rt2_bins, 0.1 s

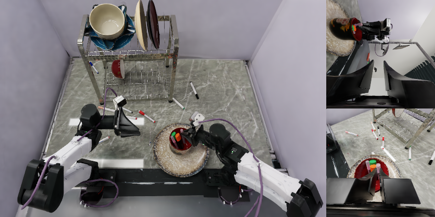R 176 -99 134, 56 78 -30, 81 -58 -1, 10. L 143 99 233, 1 -100 0, 0 0 100, 33. Camera -184 8 956, 51 -2 -86, -1 -100 2

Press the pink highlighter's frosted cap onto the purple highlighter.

0 128 128 128 128 128 128 186 128 128 128 128 128 128 158
